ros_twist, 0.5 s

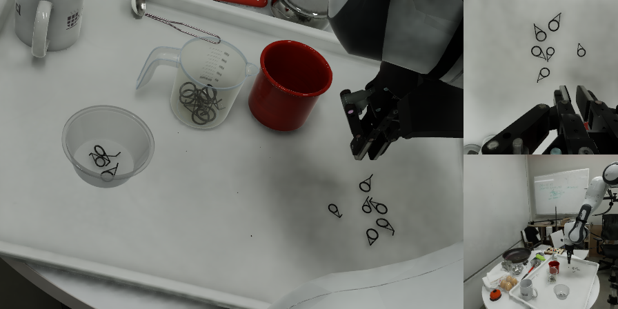R 497 -68 82, 1 0 -100, -33 94 0, 16. Camera -93 177 705, 64 -11 -76, 14 -95 26

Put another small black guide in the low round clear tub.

twist: {linear: {x: 0.010, y: -0.044, z: -0.012}, angular: {x: 0.00, y: 0.00, z: 0.00}}
gripper: {position: 0.016}
